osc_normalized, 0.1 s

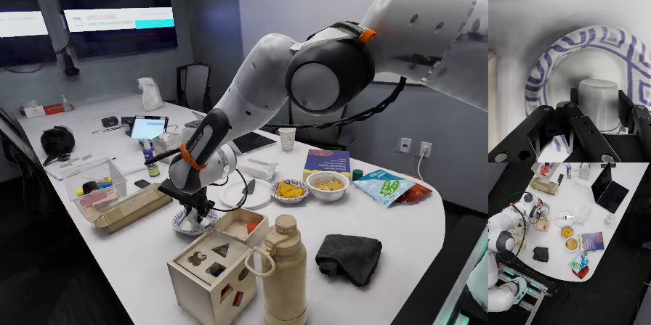R 751 199 45, 23 7 -97, 91 34 24, 43. Camera 30 534 592, 71 -56 -43, -65 -75 -9

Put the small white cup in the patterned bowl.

[0.001, -0.002, -0.013, 0.000, 0.000, 0.000, 0.93]
